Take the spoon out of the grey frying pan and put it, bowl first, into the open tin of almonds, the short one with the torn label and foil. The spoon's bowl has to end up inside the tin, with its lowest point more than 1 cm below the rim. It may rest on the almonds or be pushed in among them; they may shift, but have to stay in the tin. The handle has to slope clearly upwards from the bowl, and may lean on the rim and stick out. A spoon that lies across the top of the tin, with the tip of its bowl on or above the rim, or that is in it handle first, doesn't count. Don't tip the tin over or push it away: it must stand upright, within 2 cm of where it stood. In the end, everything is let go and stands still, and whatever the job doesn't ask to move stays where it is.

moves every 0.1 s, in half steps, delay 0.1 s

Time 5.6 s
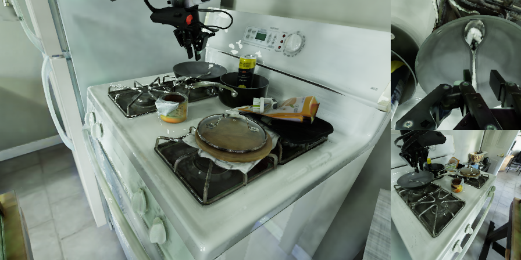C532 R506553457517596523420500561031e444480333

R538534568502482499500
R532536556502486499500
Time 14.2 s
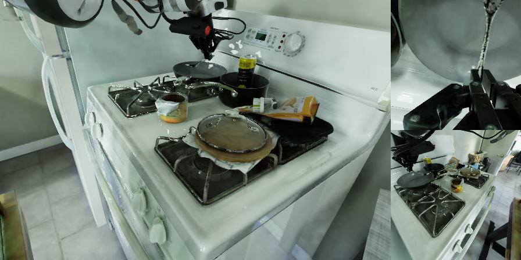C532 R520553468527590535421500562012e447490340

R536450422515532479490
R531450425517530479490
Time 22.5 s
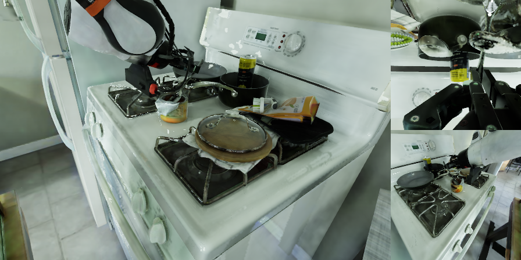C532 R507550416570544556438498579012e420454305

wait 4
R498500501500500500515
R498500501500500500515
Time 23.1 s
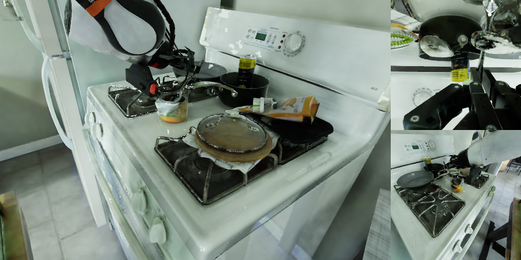C532 R507550416570544556438498578012e420454305

R498500501500500500515
R500500500500500500506
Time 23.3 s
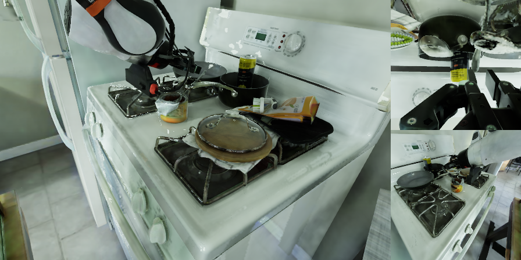C532 R507550416570543556438498578027e420454305

R499502498
hold
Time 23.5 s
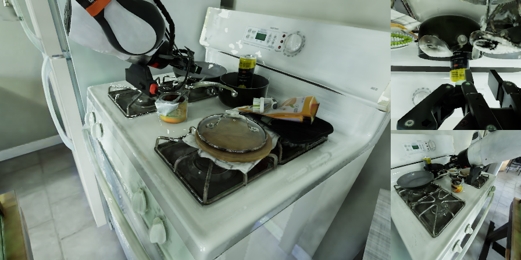C532 R507550416570543556438498578027e420454305

hold
hold
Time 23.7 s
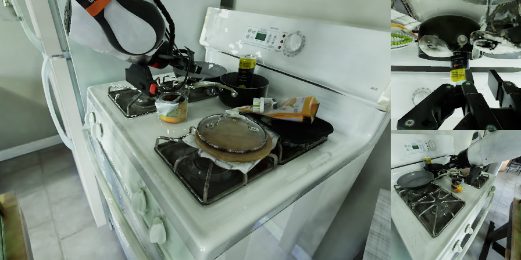C532 R507550416570543556438498578027e420454305

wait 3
R499480498497502505500
R499458498494502508500
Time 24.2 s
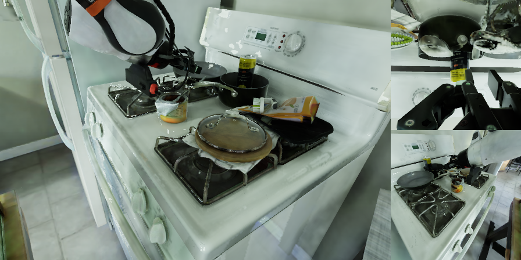C532 R507550416570544556438498578027e420454305

R495446497490504517535
R492438494487506522535
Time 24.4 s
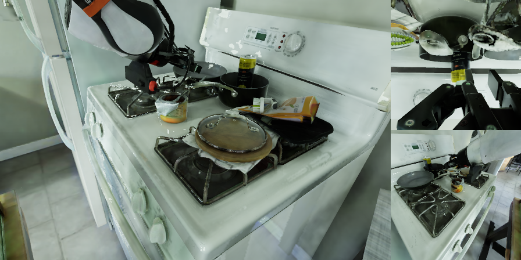C532 R507548417569548554439499580029e420454304

R489446489483506530533
R486462487485506527523
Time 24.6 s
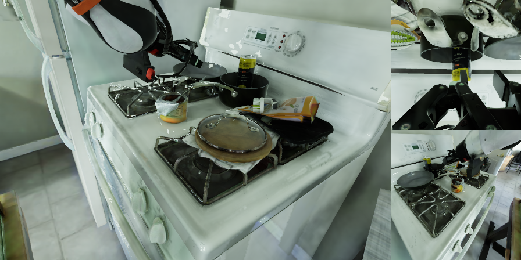C532 R506544417568553551441498581044e419453302

R485476483485504527513
R479486477480506533505
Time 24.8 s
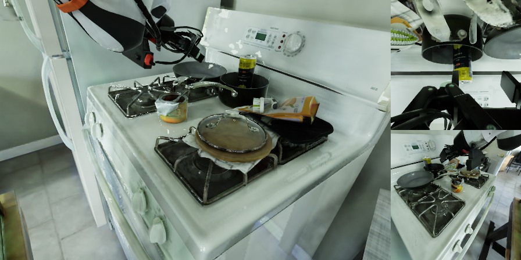C532 R506541417565559547443497582060e419453300

R477488475479506531500
R475492476483504528500
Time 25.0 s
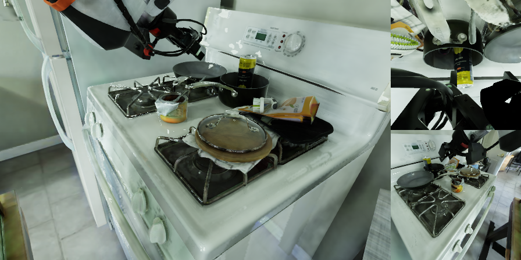C532 R507539416560567543445496584062e418452299

R466490476479506531500
R462490475477508535500
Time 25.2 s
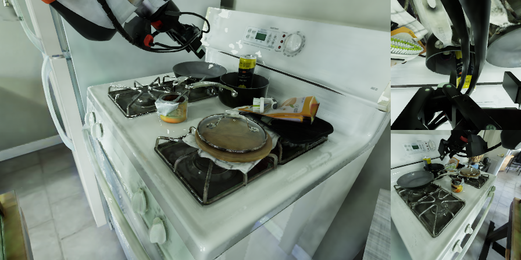C532 R506539416557572540446496584062e418452298

R460486476473508538500
R462478481474508540500
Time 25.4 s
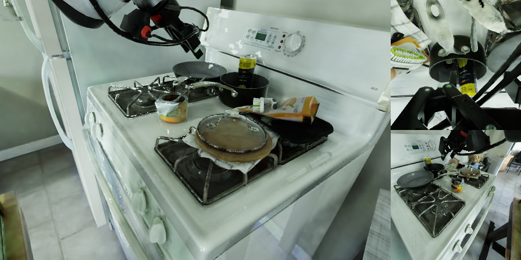C532 R504538413550581533450496586062e417452297

R465474487472508541500
R468474490472510541500
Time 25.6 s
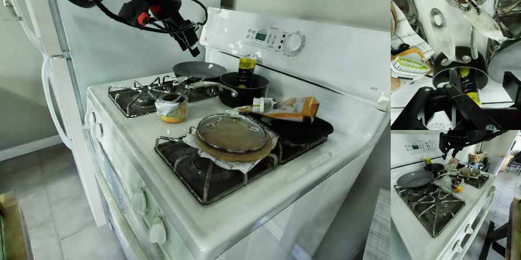C532 R502537412544586528452497587062e416452296

R472476495476510540500
R476482503477508537500
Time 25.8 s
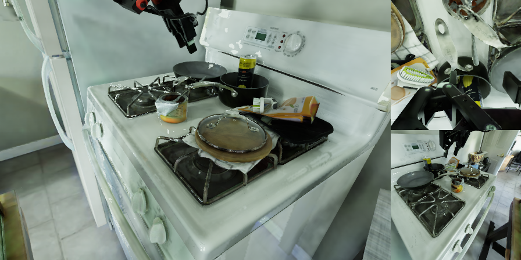C532 R500534410533592519455498589062e416452297

R484492509482506526500
R491498511488504516500
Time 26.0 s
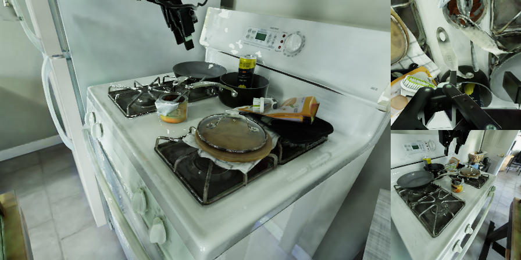C532 R498533409526595515456498590062e417453300

R496504509494502508500
R495504505495500505500
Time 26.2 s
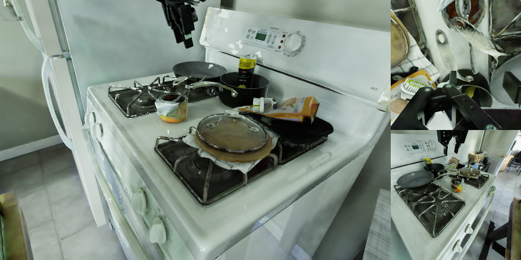C532 R498533410525596513457499590062e417453302

R495502504497500505500
R494498502
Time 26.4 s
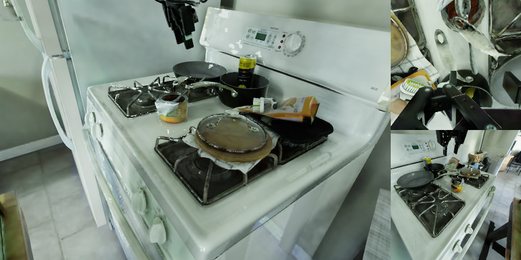C532 R498533410525596513457499590062e418453302

R494498502
R496498501
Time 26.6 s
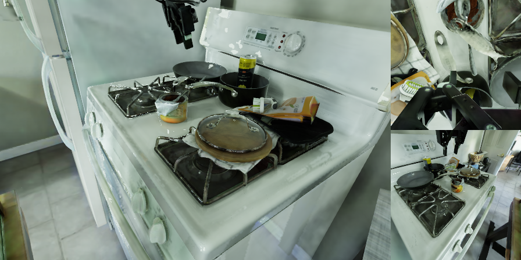C532 R498533410524596512457499590062e418453303

hold
hold
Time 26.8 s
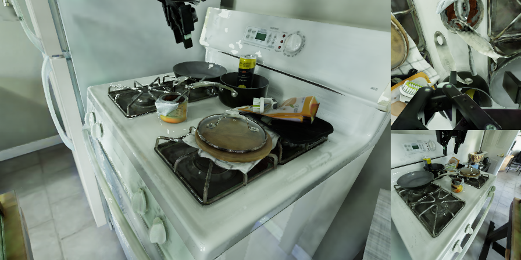C532 R498533411523597512457499590062e418453303

hold
hold
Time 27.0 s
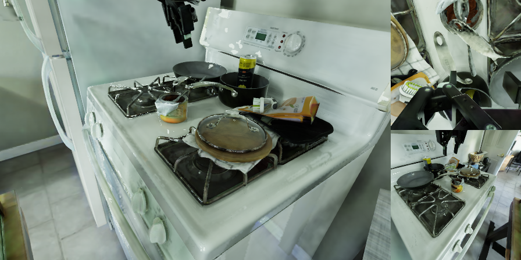C532 R497533411523597512457499590062e418453303

hold
hold
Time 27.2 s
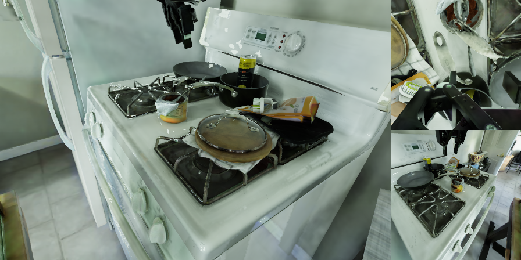C532 R497533411523597512457499590062e418453303

hold
hold
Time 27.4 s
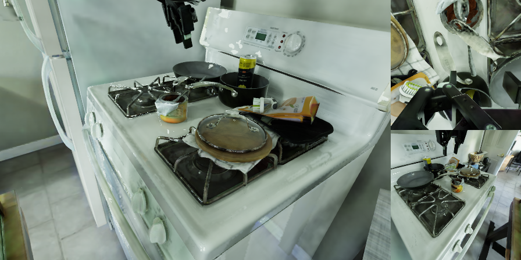C532 R497533411523597512457499590062e418453303

hold
hold
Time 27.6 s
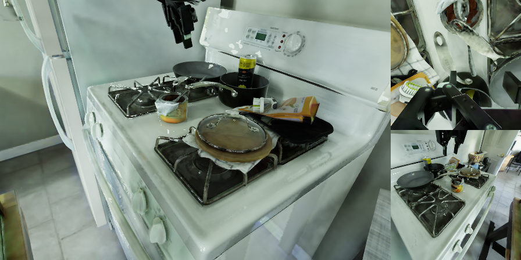C532 R497533411523597512457499590062e418453303

hold
hold
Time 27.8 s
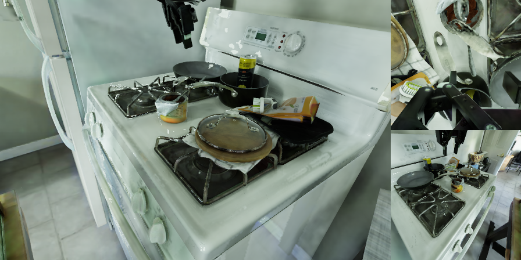C532 R497533411523597512457499590062e418453303

hold
hold
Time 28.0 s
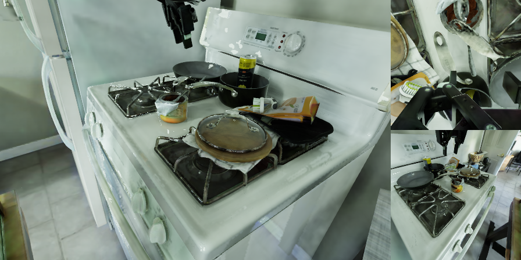C532 R497533411523597512457499590062e418453303

hold
hold
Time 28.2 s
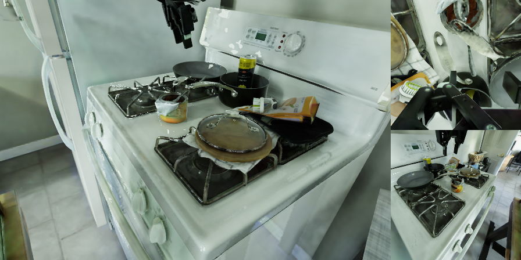C532 R497533411523597512457499590062e418453303

done
